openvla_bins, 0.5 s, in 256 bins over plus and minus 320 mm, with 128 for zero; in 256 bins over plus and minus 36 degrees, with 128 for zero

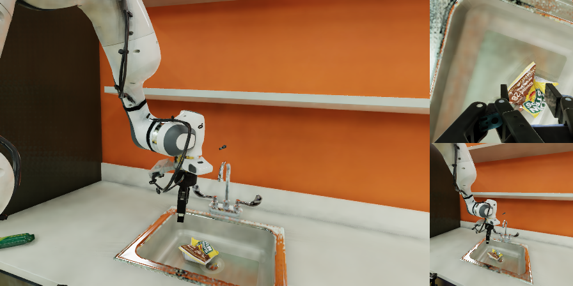R -112 243 704, -13 98 17, -6 -18 98, 46. Camera 441, 6 -99 -16

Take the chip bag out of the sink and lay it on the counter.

135 138 136 123 162 127 135
